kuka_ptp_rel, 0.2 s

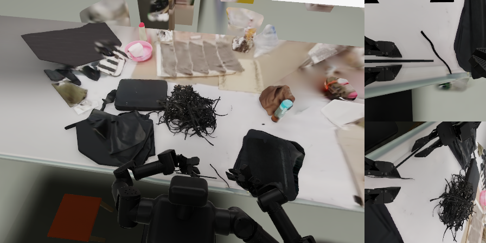R joints 61 -54 -47 -145 -49 40 25, 335 -274 117, 50 50 -71, 71 -71 0, 22. L joints -41 31 -63 -118 12 62 -45, 329 -78 20, -2 -57 -82, -100 3 0, 18. Camera -130 16 1361, 55 4 -83, 11 -99 3

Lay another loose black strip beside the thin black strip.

L: PTP_REL {A1 0.00, A2 -0.16, A3 0.05, A4 0.17, A5 0.04, A6 0.14, A7 -0.01}
L: GRIP(23.5)
